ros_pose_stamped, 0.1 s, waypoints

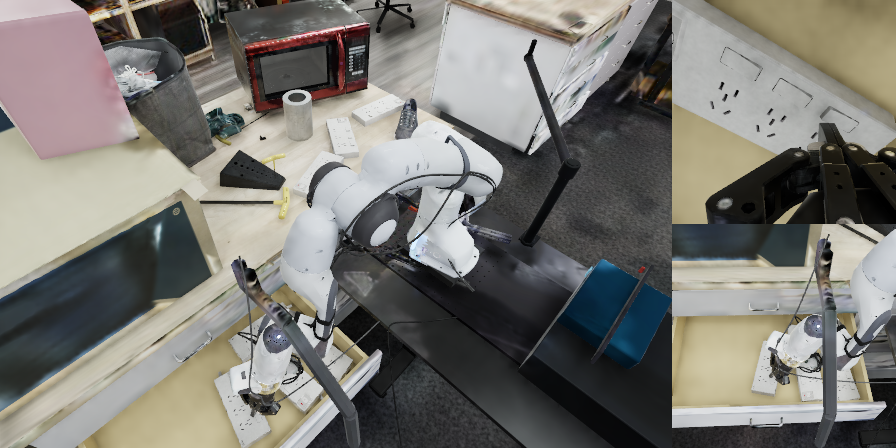R 685 -56 -252, 33 -6 -94, -27 95 -16, 0. Camera 760 334 921, -47 -46 -76, -70 71 0
pose: {position: {x: 0.6854, y: -0.0559, z: -0.2520}, orientation: {x: -0.147, y: 0.974, z: -0.056, w: 0.161}}
gripper: {position: 0.0001}

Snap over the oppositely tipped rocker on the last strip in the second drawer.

pose: {position: {x: 0.6876, y: -0.0562, z: -0.2683}, orientation: {x: -0.151, y: 0.974, z: -0.057, w: 0.159}}
gripper: {position: 0.0000}
